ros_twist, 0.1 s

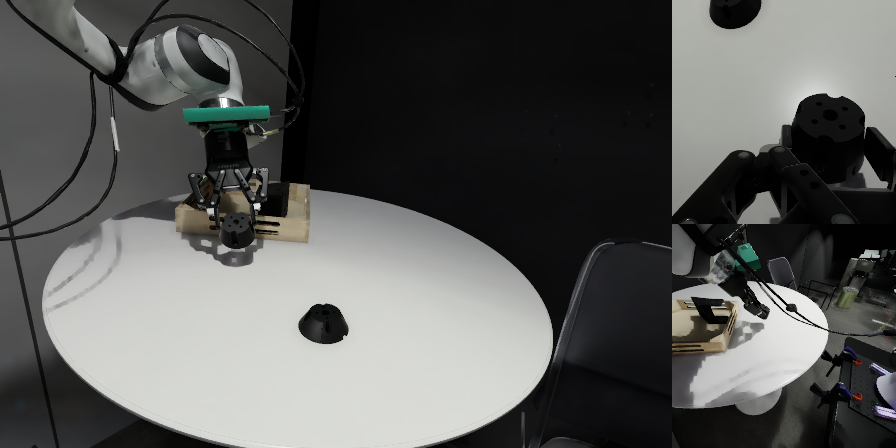R 608 49 82, -31 -51 -80, -74 66 -14, 56. Camera 194 -374 319, 82 44 -36, 51 -85 12

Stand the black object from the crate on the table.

twist: {linear: {x: -0.077, y: -0.099, z: -0.026}, angular: {x: -0.37, y: 0.48, z: 0.40}}
gripper: {position: 0.016}
